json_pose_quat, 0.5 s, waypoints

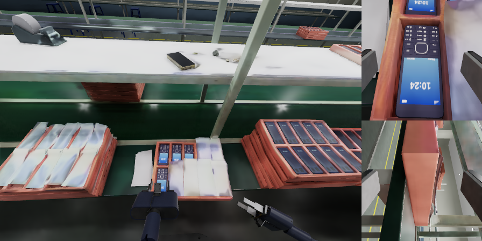R 325 -311 22, 54 84 0, 0 0 100, 68. L 405 86 96, 75 -4 -65, -4 -100 1, 68. Camera 203 37 754, 67 -8 -74, -6 -100 5
{"right": {"position": [0.325, -0.311, 0.022], "rotation": [0.196, 0.198, 0.679, 0.679], "gripper": 0.068}, "left": {"position": [0.405, 0.086, 0.096], "rotation": [0.013, 0.909, -0.016, 0.415], "gripper": 0.068}}

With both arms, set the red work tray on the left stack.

{"right": {"position": [0.325, -0.308, 0.026], "rotation": [0.196, 0.197, 0.677, 0.682], "gripper": 0.067}, "left": {"position": [0.405, 0.086, 0.113], "rotation": [0.018, 0.910, -0.019, 0.415], "gripper": 0.067}}
